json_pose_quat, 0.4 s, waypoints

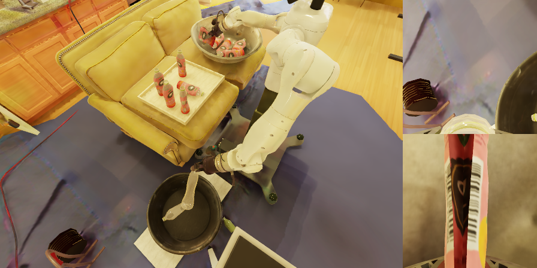R 622 -284 301, 73 5 -68, -16 -95 -25, 19. L 136 703 328, 66 25 -71, -45 -62 -64, 28. Camera -50 938 1127, 28 -44 -85, -86 -50 -2
{"right": {"position": [0.622, -0.284, 0.301], "rotation": [0.085, -0.907, 0.127, -0.392], "gripper": 0.019}, "left": {"position": [0.136, 0.703, 0.328], "rotation": [0.258, -0.857, 0.349, -0.279], "gripper": 0.028}}

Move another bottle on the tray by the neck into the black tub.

{"right": {"position": [0.621, -0.283, 0.299], "rotation": [0.082, -0.907, 0.125, -0.393], "gripper": 0.085}, "left": {"position": [0.146, 0.693, 0.331], "rotation": [0.248, -0.862, 0.341, -0.282], "gripper": 0.056}}
